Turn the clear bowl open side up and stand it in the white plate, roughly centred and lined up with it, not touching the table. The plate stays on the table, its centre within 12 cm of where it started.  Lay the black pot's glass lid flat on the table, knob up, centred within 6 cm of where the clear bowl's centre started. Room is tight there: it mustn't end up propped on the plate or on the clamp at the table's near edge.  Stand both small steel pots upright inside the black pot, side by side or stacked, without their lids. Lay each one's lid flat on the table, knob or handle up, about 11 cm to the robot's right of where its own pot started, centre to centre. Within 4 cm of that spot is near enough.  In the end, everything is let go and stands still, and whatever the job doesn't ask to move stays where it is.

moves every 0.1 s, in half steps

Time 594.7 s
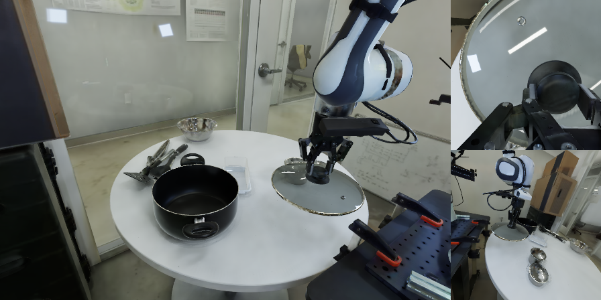C526 R570585392500600498400500496047e599429333

R532554516503490499490
R518568520504490500490
R508580518502490501490
R504568523503490499490
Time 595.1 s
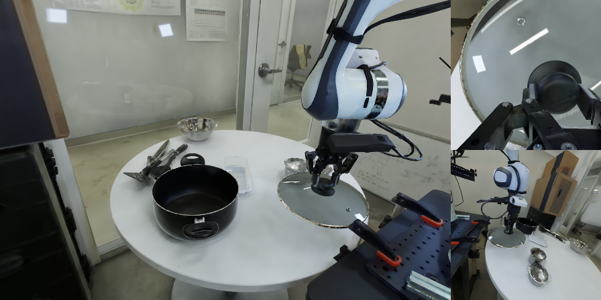C526 R575593391500600499400500495047e590433336

R499564525501490498490
R492556527502492501490
R486548527503492503490
R484540524503492503490
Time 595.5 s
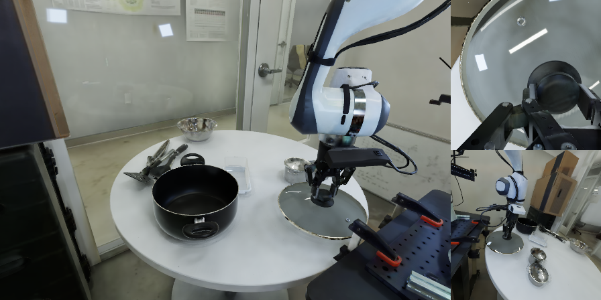C526 R576604392502600499400502494047e581440343

R486532525503492503490
R487524523503494503490
R487520523503494503490
R487516523502494505490
